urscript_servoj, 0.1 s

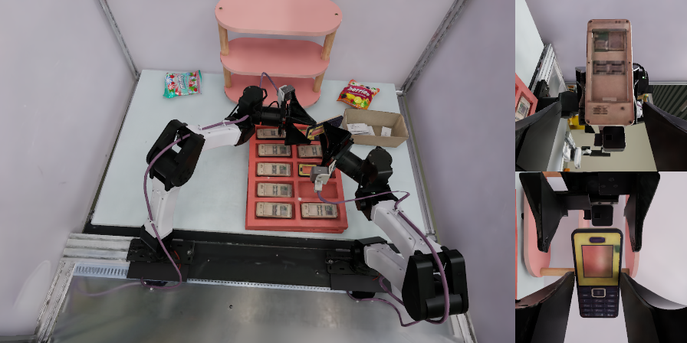R joints 11 56 22 33 -39 -90, 314 -163 250, 64 77 -1, 1 0 100, 48. L joints -35 121 81 39 59 -90, 325 -121 243, -7 -100 0, 1 0 100, 86. Camera -199 10 946, 47 1 -88, 6 -100 2
servoj([0.1867, 0.9804, 0.3775, 0.5819, -0.6768, -1.5691]) # right
rq_move(113) # right
servoj([-0.6165, 2.1061, 1.4126, 0.6853, 1.0239, -1.5793]) # left
rq_move(2) # left

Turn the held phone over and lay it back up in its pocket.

servoj([0.1827, 0.9783, 0.3791, 0.5719, -0.6721, -1.5731]) # right
rq_move(240) # right
servoj([-0.6156, 2.1124, 1.4360, 0.6828, 1.0173, -1.5928]) # left
rq_move(1) # left
